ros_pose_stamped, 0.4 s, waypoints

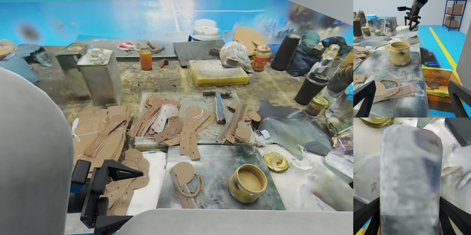R 287 -441 95, 34 21 -92, 52 -85 -1, 67. L 210 143 166, 10 -99 -8, -100 -10 0, 89. Base. Camera 66 60 542, 71 0 -71, 1 -100 1
right_pose: {position: {x: 0.2871, y: -0.4413, z: 0.0946}, orientation: {x: -0.943, y: -0.264, z: -0.195, w: 0.057}}
right_gripper: {position: 0.0667}
left_pose: {position: {x: 0.2100, y: 0.1428, z: 0.1657}, orientation: {x: 0.545, y: -0.492, z: 0.502, w: 0.457}}
left_gripper: {position: 0.0887}
base: {forward: 0.0000, left: 0.0000, turn_left: 0.000}

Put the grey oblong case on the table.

right_pose: {position: {x: 0.2699, y: -0.3834, z: 0.0516}, orientation: {x: -0.937, y: -0.281, z: -0.200, w: 0.058}}
right_gripper: {position: 0.0254}
left_pose: {position: {x: 0.2100, y: 0.1426, z: 0.1655}, orientation: {x: 0.545, y: -0.492, z: 0.502, w: 0.457}}
left_gripper: {position: 0.0900}
base: {forward: 0.0000, left: 0.0000, turn_left: -0.001}
